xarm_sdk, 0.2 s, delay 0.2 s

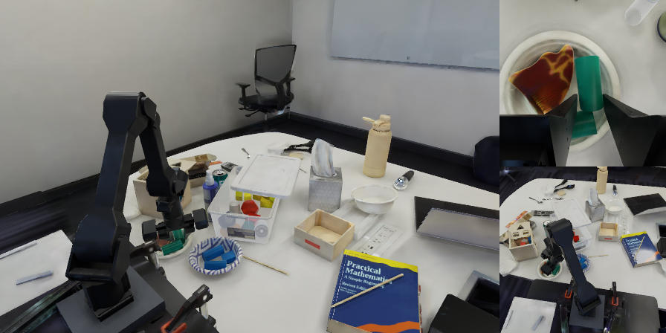R 287 237 26, 20 25 -95, 87 -49 6, 31. Camera -104 -474 646, 63 64 -44, 70 -72 -3
arm.set_servo_cartesian([286.7, 237.0, 26.0, 176.6, -18.6, 61.5])
arm.set_gripper_position(308)

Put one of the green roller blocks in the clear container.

arm.set_servo_cartesian([287.6, 238.6, 25.9, 176.6, -18.7, 61.6])
arm.set_gripper_position(133)
